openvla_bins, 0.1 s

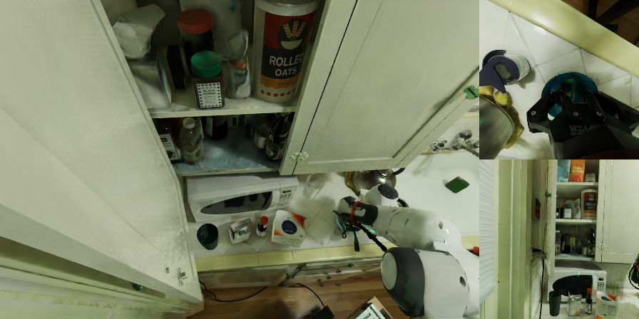R 515 305 1089, -1 57 82, -89 37 -27, 38. Camera 1088, 1 -57 -82

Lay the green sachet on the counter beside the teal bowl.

130 129 126 128 128 128 0
